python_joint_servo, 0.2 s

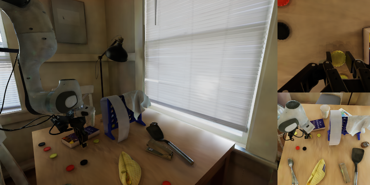R joints 19 25 -2 -146 -17 177 36, 434 153 35, 10 0 -100, 2 100 0, 30. Camera 181 -517 461, 69 69 -23, 70 -71 -1
arm.servo_j([0.336, 0.440, -0.042, -2.543, -0.300, 3.087, 0.629])
arm.gripper.move(0.030)

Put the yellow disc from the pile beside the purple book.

arm.servo_j([0.386, 0.517, -0.085, -2.493, -0.312, 3.116, 0.644])
arm.gripper.move(0.000)
